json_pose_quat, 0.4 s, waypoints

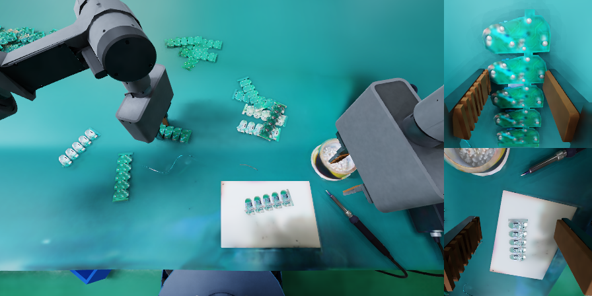R 407 -201 143, -1 0 -100, -98 -21 1, 49. L 561 152 15, 0 0 -100, 97 -25 0, 36. Base. Head 0 66. Camera 304 2 481, 41 0 -91, 0 -100 0
{"right": {"position": [0.407, -0.201, 0.143], "rotation": [0.003, 0.778, -0.629, -0.001], "gripper": 0.049}, "left": {"position": [0.561, 0.152, 0.015], "rotation": [0.000, 0.792, 0.611, -0.001], "gripper": 0.036}, "base": [0.000, 0.000, 0.000], "head": [0.001, 1.151]}

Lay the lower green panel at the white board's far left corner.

{"right": {"position": [0.407, -0.201, 0.142], "rotation": [0.003, 0.777, -0.629, -0.001]}, "left": {"position": [0.562, 0.149, 0.027], "rotation": [0.003, 0.797, 0.605, -0.001], "gripper": 0.031}, "base": [0.000, 0.000, 0.001]}
